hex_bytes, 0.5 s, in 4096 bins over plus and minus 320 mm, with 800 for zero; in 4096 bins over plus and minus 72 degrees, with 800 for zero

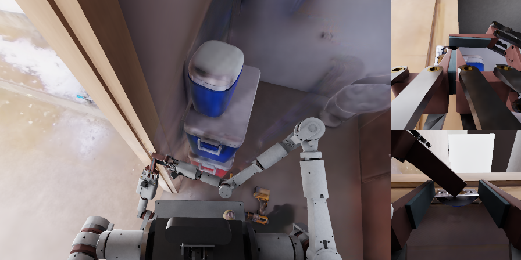R -184 810 286, -93 -1 36, 1 -100 0, 56. L -189 817 278, 30 -74 60, 89 0 -45, 0. Camera 1716, -2 89 46, 100 2 0

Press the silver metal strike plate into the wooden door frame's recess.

7F880080180D7FF8071A68008008037F5810808FFF
